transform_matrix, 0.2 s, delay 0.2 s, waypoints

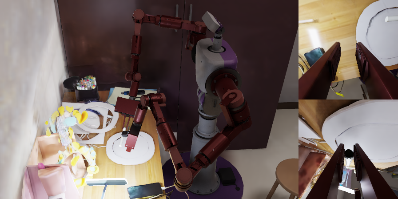R 479 5 67, 30 59 -75, -95 19 -23, 12. L 466 280 160, 25 -8 -97, -29 -96 0, 21. Camera 501 1496 1272, -9 -82 -56, -99 11 0
right matrix: -0.011 -0.955 0.296 0.479 -0.782 0.193 0.592 0.005 -0.623 -0.226 -0.749 0.067; gripper: 0.012
left matrix: 0.923 -0.292 0.249 0.466 -0.281 -0.956 -0.081 0.280 0.262 0.004 -0.965 0.160; gripper: 0.021

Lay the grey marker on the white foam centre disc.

right matrix: -0.323 -0.892 0.317 0.452 -0.640 0.452 0.621 0.016 -0.697 -0.003 -0.717 0.041; gripper: 0.000
left matrix: 0.922 -0.300 0.245 0.466 -0.286 -0.954 -0.092 0.281 0.262 0.015 -0.965 0.161
